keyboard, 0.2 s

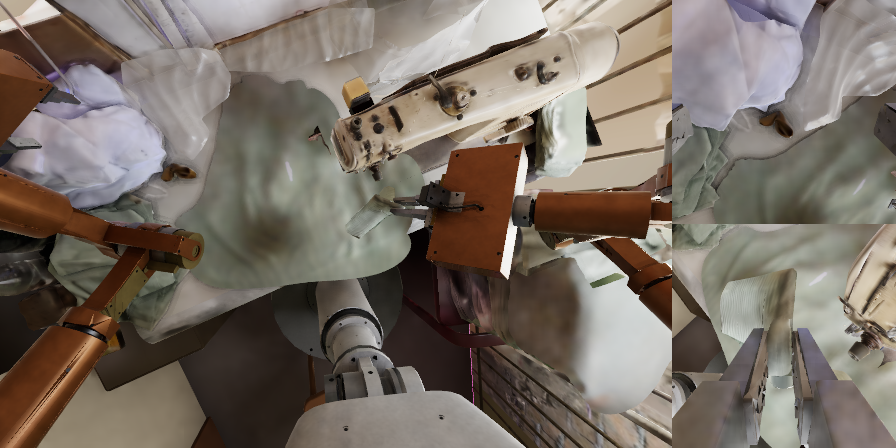R 132 411 11, -66 75 5, 31 21 93, 8. L -387 431 135, -3 97 25, 73 -15 66, 84. Camera 680, 8 100 -4, 100 -8 0

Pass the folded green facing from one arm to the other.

R> a39 f5 s24 i1 q1 j4 x8
